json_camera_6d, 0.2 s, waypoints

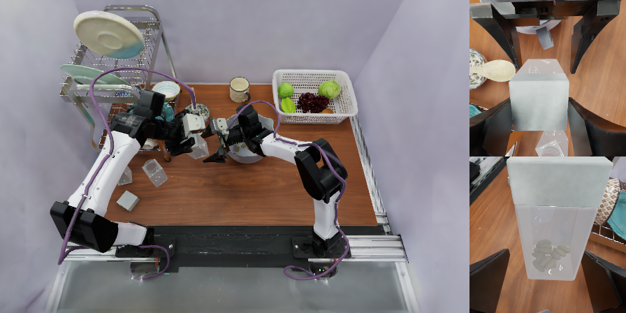R -112 -28 919, -96 28 0, -26 -92 28, 83. L -149 -51 841, 64 8 77, 23 93 -28, 57. Camera 965, 1 -48 -88
{"right": {"position": [-0.112, -0.028, 0.919], "rotation": [-0.080, -0.266, -0.961, -0.264, -0.924, 0.278], "gripper": 0.083}, "left": {"position": [-0.149, -0.051, 0.841], "rotation": [0.736, -0.356, -0.576, 0.227, 0.931, -0.284], "gripper": 0.057}}

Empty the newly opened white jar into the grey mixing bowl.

{"right": {"position": [-0.132, -0.032, 0.922], "rotation": [-0.084, -0.266, -0.960, -0.233, -0.932, 0.279], "gripper": 0.084}, "left": {"position": [-0.150, -0.052, 0.842], "rotation": [0.738, -0.356, -0.573, 0.226, 0.931, -0.286], "gripper": 0.016}}
